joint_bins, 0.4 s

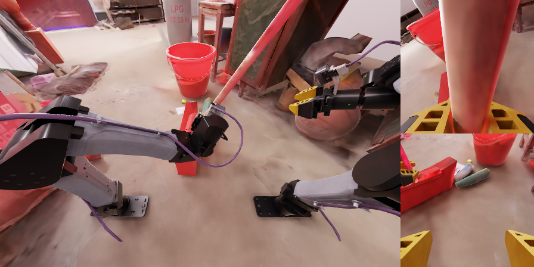R joints -35 79 82 -84 -61 -79, 274 -325 295, 56 68 -47, 77 -64 -1, 70. L joints -67 96 56 17 -62 4, 294 -13 200, 98 -5 -19, -13 -90 -42, 23. Camera -77 9 549, 63 -1 -78, 0 -100 1

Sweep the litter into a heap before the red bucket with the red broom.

128 128 128 128 128 128 192 147 92 106 126 142 141 0
